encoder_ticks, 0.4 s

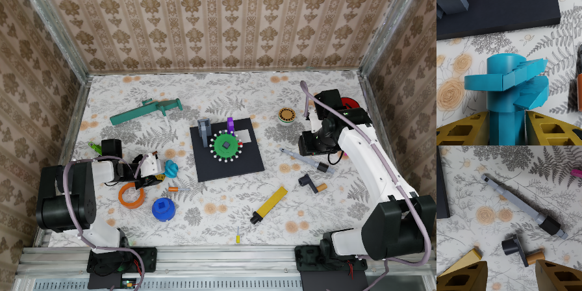R joints 6 79 69 -64 0 2, 284 -261 165, 26 4 -96, 11 -99 -1, 36. L joints 4 92 32 -9 48 80, 280 212 30, 31 -72 -62, -95 -22 -22, 26. Camera -161 0 965, 50 2 -87, 0 -100 -2
2121,2946,2829,1325,2045,2075,36,2089,3092,2410,1944,2597,2960,26

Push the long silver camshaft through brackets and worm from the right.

2121,2946,2829,1325,2045,2075,37,2062,3058,2567,1691,2561,2912,0
